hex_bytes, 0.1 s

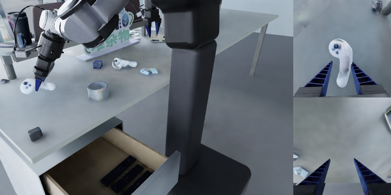R 41 382 1398, 0 100 1, 61 -1 79, 71. L -449 442 835, -49 87 -4, -7 1 100, 54. Camera 754, 0 51 86, 100 0 0

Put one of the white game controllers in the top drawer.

8008008008008008004EE79A7307708127E7801DE9
